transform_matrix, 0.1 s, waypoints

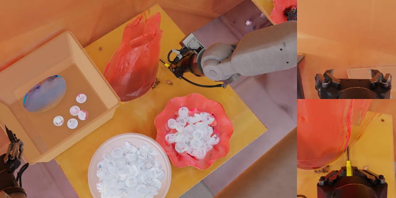R 491 -344 25, 51 9 -86, 18 -98 0, 11. L 542 199 271, 96 -14 -25, -14 -99 2, 88. Camera 125 36 1138, 27 -21 -94, -62 -78 0
right matrix: 0.842 0.177 0.509 0.491 0.153 -0.984 0.089 -0.344 0.517 0.002 -0.856 0.025; gripper: 0.011
left matrix: 0.254 -0.142 0.957 0.542 -0.016 -0.990 -0.143 0.199 0.967 0.021 -0.253 0.271; gripper: 0.088

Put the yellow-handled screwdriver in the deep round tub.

right matrix: 0.843 0.166 0.512 0.489 0.139 -0.986 0.090 -0.341 0.520 -0.005 -0.854 0.041; gripper: 0.002
